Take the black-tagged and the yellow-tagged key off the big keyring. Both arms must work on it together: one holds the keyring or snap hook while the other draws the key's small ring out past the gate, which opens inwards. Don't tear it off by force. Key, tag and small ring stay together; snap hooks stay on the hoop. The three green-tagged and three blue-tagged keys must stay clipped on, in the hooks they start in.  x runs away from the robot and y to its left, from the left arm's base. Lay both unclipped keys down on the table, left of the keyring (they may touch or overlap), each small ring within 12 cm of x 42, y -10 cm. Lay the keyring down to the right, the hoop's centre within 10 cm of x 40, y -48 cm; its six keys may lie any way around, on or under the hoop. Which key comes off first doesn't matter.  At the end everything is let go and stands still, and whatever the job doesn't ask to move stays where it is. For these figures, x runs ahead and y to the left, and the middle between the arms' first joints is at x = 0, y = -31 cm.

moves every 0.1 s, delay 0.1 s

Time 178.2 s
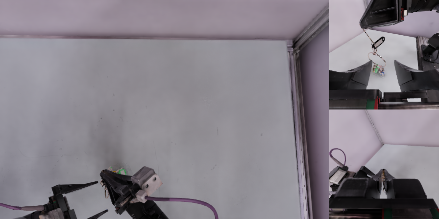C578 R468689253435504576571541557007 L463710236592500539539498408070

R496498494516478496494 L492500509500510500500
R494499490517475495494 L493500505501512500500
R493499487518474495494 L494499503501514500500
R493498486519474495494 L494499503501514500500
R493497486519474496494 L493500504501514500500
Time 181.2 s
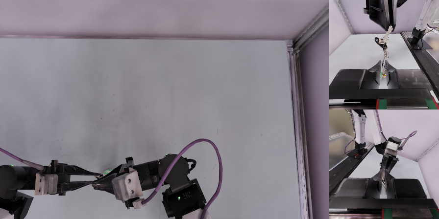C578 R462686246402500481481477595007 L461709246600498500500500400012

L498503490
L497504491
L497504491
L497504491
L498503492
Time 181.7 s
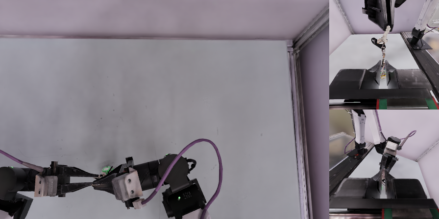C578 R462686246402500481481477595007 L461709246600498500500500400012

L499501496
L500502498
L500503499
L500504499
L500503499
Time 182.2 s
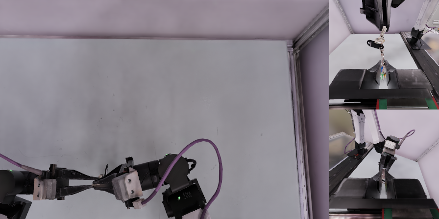C578 R462686246402500481481477595007 L460709244600499500500499400012

hold
hold
hold
hold
hold
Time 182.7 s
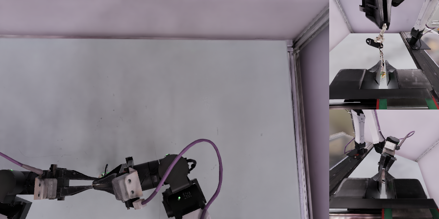C578 R462686246402500481481476595007 L460710244600499500500498400012

hold
hold
hold
hold
hold
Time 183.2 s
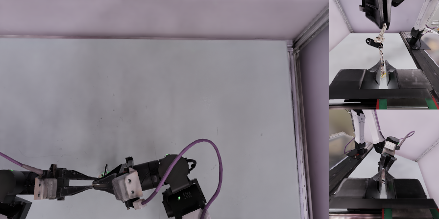C578 R462686246402500481481476595007 L460710244600499500500498400012

hold
hold
hold
hold
hold
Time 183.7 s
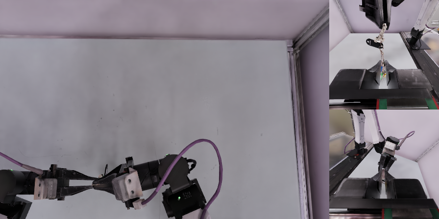C578 R462686246402500481481476595007 L460710244600499500500498400012

hold
hold
hold
hold
hold
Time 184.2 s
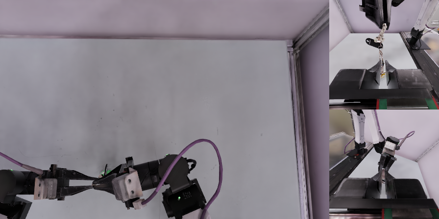C578 R462686246402500481481476595007 L460710244600499500500498400012

hold
hold
hold
hold
hold
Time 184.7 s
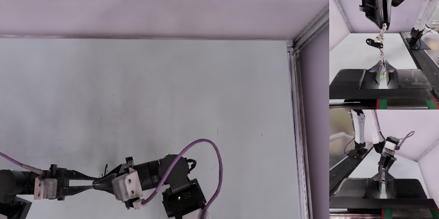C578 R462686246402500481481476595007 L460710244600499500500498400012

hold
hold
hold
hold
hold
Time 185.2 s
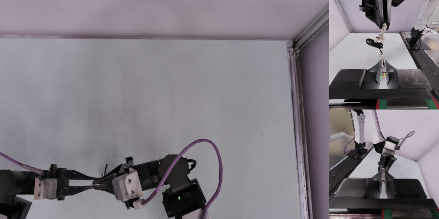C578 R462686246402500481481476595007 L460710244600499500500498400012

hold
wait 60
L503496502
L507492504
L510490505
L512488506
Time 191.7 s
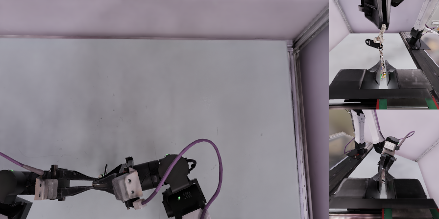C578 R462686246402500481481476595007 L460710243600499500500498400012

L512487507
L512488507
L508490506
L505492506
L502494506
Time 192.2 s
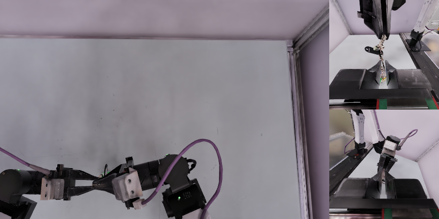C578 R462686246402500481481476595007 L465707243600499499499498400012

L502493505
L502493505
L502493505
L501494504
L501496502
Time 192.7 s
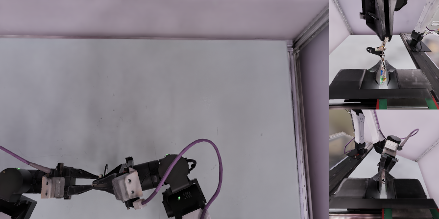C578 R462686246402500481481476595007 L465707245600499500500498400012

hold
hold
hold
L500498500
hold
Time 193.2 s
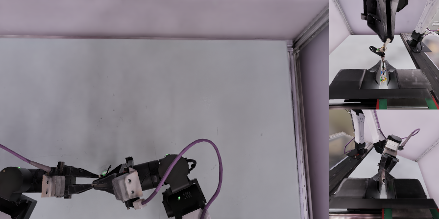C578 R462686246402500481481476595007 L465706245600499500500497400012

hold
hold
hold
hold
hold
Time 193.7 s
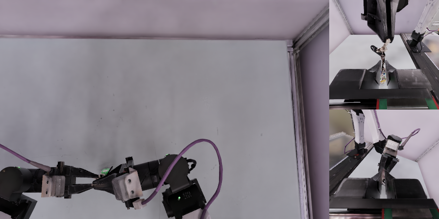C578 R462686246402500481481476595007 L465706245600499500500497400012

hold
hold
hold
hold
hold
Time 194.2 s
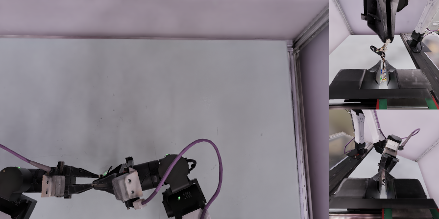C578 R462686246402500481481476595007 L465706245600499500500497400012

hold
hold
hold
hold
hold
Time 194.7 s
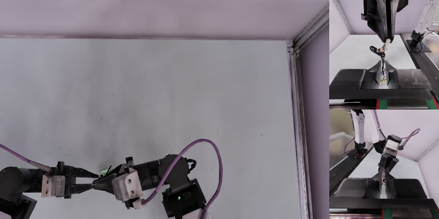C578 R462686246402500481481476595007 L465706245600499500500497400012

hold
hold
hold
hold
hold
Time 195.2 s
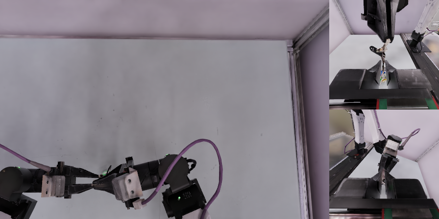C578 R462686246402500481481476595007 L465706245600499500500497400012

hold
hold
hold
hold
hold
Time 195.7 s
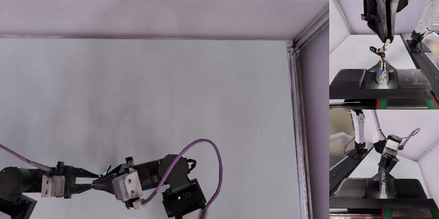C578 R462686246402500481481476595007 L465706245600499500500497400012

hold
hold
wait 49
L500499499500506500500
L500497499500512500500
L500498499500511500500
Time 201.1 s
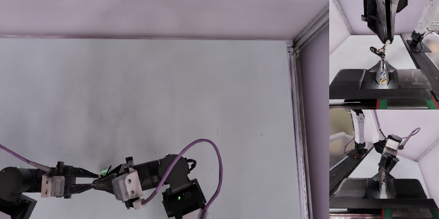C578 R462686246402500481481476595007 L466705245600499499499499400012

L500507497497509502500
L498514497495505502488
L498512499496503502488
L498510501497502502490
L498510501497502502490
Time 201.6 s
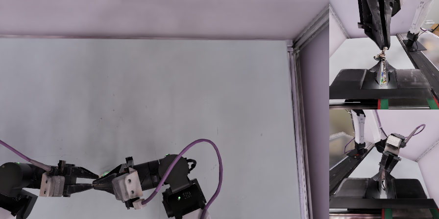C578 R462686246402500481481476595007 L466703244600498491491500400011

L498509501498501501490
L499508500
L500508499
L500507499
L500506499
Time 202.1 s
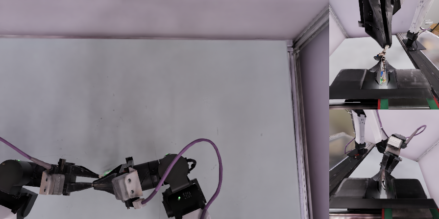C578 R462686246402500480481477595007 L466704245599499490490500401011

L500505499
L500505499
L500505499
L499505499
L499504499
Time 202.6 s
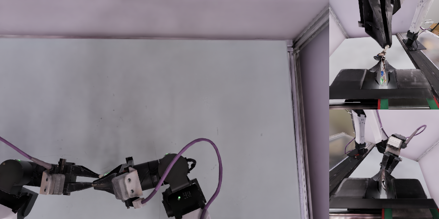C578 R462686246402500480481477596007 L466704245599498490490500401011

L499504499
L499504499
L500504499
L500504499
L499504499
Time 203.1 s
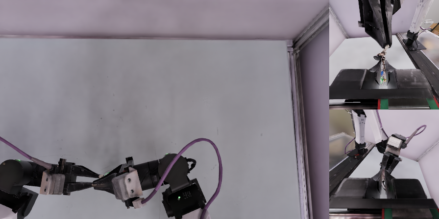C578 R462686246402500480481477596007 L466704245599498490490500401011

L499504499
L500503499
L500503499
L500503499
L500503499
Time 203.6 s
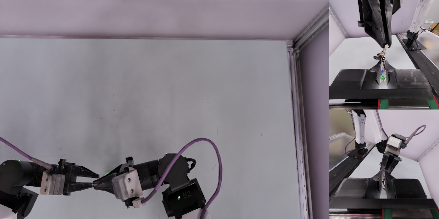C578 R462686246402500480481478596007 L466704245599498490490500401011

L500502500
hold
hold
hold
hold
hold
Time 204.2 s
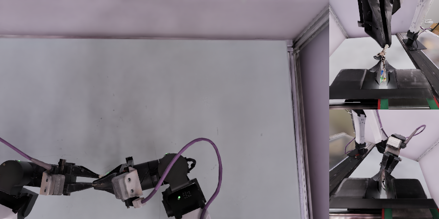C578 R462686246402500480481478596007 L466704245599498490490500401011

hold
hold
hold
hold
hold
hold
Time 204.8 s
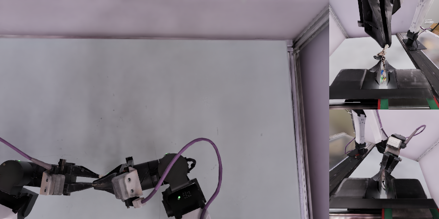C578 R462686246402500480481478596007 L466704245599498490490500400011

hold
hold
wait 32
L500501500499500501514
L500501500499500501505
hold
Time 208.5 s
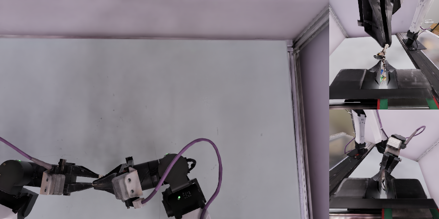C578 R462686246402500480481477595007 L466705244599499490490500400011

R500507500495501498494 L501490502506500498495
R499516502491501497494 L501481504510500496500
R499518503490501496494 L502480504511500496500
R499518503490501496494 L502480504511500496500
R499518503491500496494 L501484503510500496500
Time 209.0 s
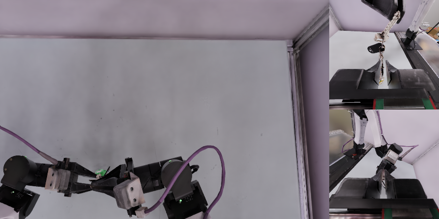C578 R463681245402498480482468593007 L465710244599502490490489401015

R499516503492500497494 L501488503508500496500
R499512502494500498494 L501492502506500497500
R500505501 L501495501504500498500
L500498500
hold
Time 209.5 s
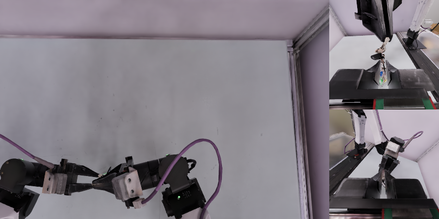C578 R462686246402499480481476595007 L466707244600499490490498401015

hold
hold
hold
hold
hold
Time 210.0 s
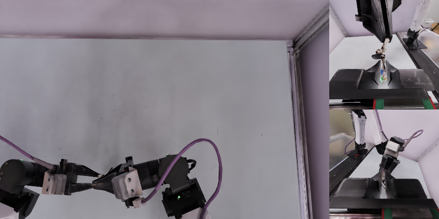C578 R462686246402499480481477596007 L466707245600499490490500400015

hold
hold
hold
R500502499
R500502499
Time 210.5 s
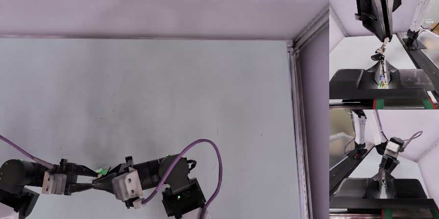C578 R462685246402499480481476595007 L466707245600499490490499401015

hold
hold
hold
hold
hold
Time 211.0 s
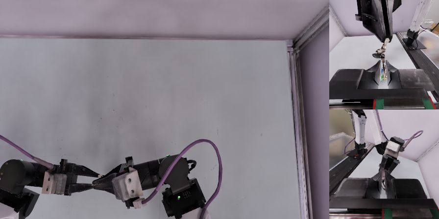C578 R462686246402499480481477595007 L466707244600499490490498401015

hold
hold
hold
hold
hold
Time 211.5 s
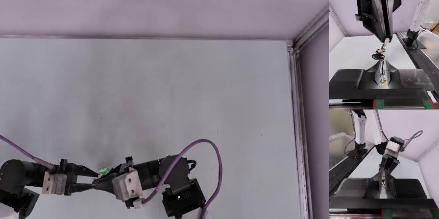C578 R462686246402499480481477595007 L466707244600499490490498401015

hold
hold
hold
hold
hold
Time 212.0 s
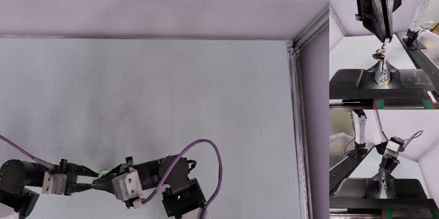C578 R462686246402499480481477595007 L466707244600499490490498401015

hold
hold
hold
hold
hold
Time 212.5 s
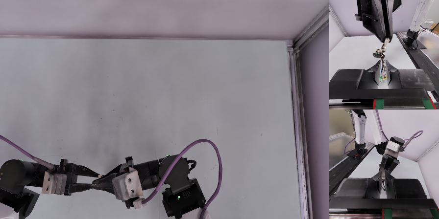C578 R462686246402499480481477595007 L466707244600499490490498401015

hold
hold
hold
hold
hold
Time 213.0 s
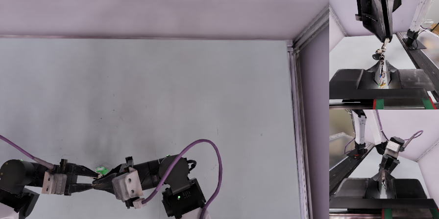C578 R462686246402499480481477595007 L466707244600499490490498401015

hold
hold
hold
hold
hold
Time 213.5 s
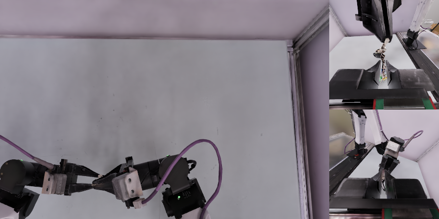C578 R462686246402499480481477595007 L466707244600499490490498401015

hold
hold
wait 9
L500500500499500500485
L500500500499500500485
L500500500500500500492
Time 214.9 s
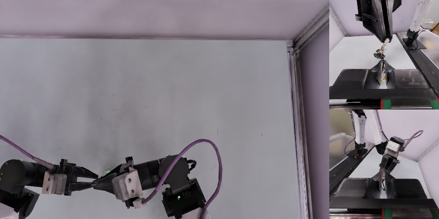C578 R462686246402499480481477595007 L466707244600499490490498401008

L500500500500500500494
L500500500500500500494
L500500500500500500494
hold
hold
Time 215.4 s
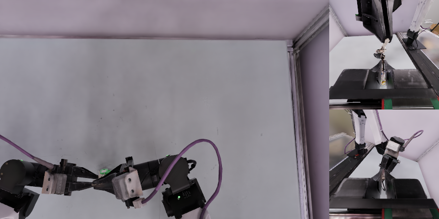C578 R462686246402499480481477596007 L466707244600499490490498401007

hold
hold
hold
hold
hold
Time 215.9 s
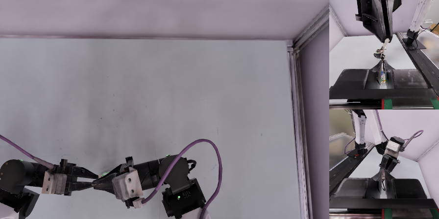C578 R462686246402499480481477596007 L466707244600499490490498401007

hold
hold
hold
hold
hold
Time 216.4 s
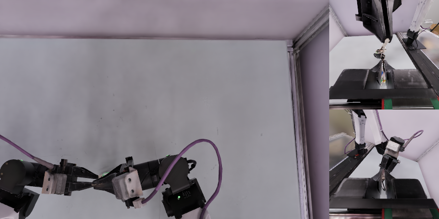C578 R462686246402499480481477596007 L466707244600499490490498401007

hold
hold
hold
hold
hold
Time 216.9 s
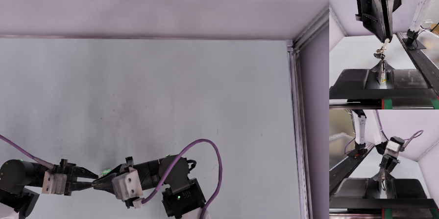C578 R462686246402499480481477596007 L466707244600499490490498401007

hold
hold
hold
hold
hold
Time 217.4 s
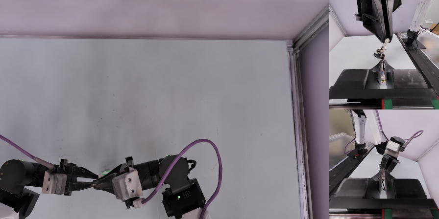C578 R462686246402499480481477596007 L466707244600499490490498401007

hold
hold
hold
hold
hold
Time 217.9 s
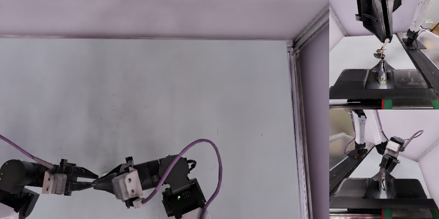C578 R462686246402499480481477596007 L466707244600499490490498401007

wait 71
R502500496508500502494 L500500500500500503494
R504501492516500505494 L499499500500500506494
R505501488524500507494 L499498500500500508494
R506497487529500509494 L499494502502500509494
R505496488531500509494 L499492502504500509494
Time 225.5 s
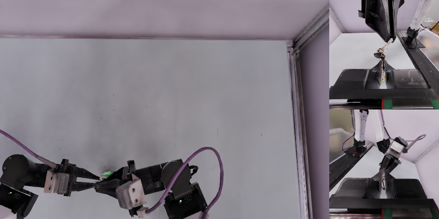C578 R463688244402498480482466592007 L465708244599504490490495401007

R505498488531500509494 L499494502503500510494
R504502489531500509494 L498497501503499511494
R504504489530499509494 L498498501502499511494
R504504490531499509494 L497498501503499511494
R503504489531499508494 L496496501503499511494
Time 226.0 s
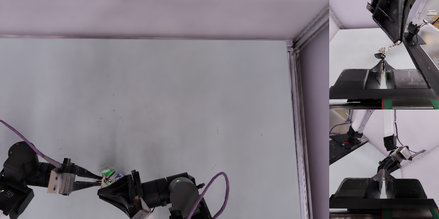C578 R465688240402496480487437577007 L465707244598513489489496401007

R503504489531499509494 L496494500503499511494
R503505488532499509494 L496494499503499511494
R502507489532498509494 L495495500503499512494
R502508489532498509494 L495495500504499512494
R501508490532498509494 L495494501504500511494
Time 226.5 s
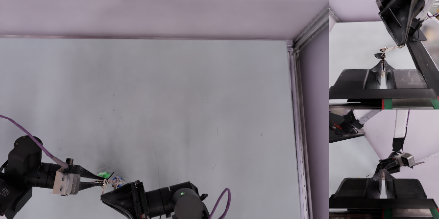C578 R467690236403493478495412547007 L465707244596526489490496401007

R501510490531498508494 L495496501503500511494
R500513492531498508494 L495497501503499512494
R500516493530498508494 L495500502502499512494
R500518494530498508494 L495502503502499513494
R499519494530498507494 L494502503501499513494
